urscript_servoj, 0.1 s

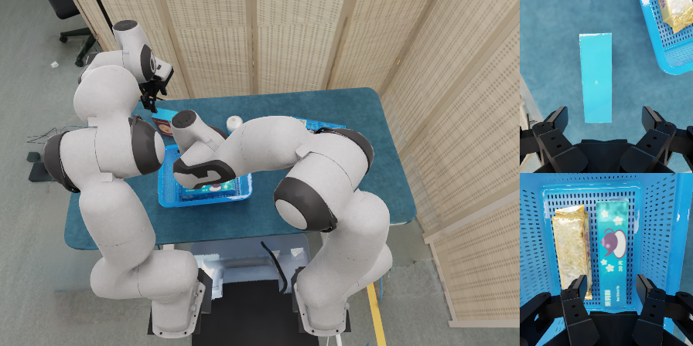R joints 26 13 22 -125 -7 138 92, 379 168 150, 1 1 -100, -100 -10 -1, 56. L joints 3 22 6 -97 -2 119 70, 651 343 233, 0 1 -100, -96 26 0, 85. Camera -120 -35 1100, 47 -1 -89, -1 -100 0
servoj([0.4572, 0.2328, 0.3833, -2.1738, -0.1274, 2.4055, 1.6112]) # right
rq_move(86) # right
servoj([0.0576, 0.3786, 0.0961, -1.7009, -0.0377, 2.0795, 1.2163]) # left
rq_move(0) # left

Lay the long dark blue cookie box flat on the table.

servoj([0.4566, 0.2345, 0.3833, -2.1633, -0.1237, 2.3791, 1.6067]) # right
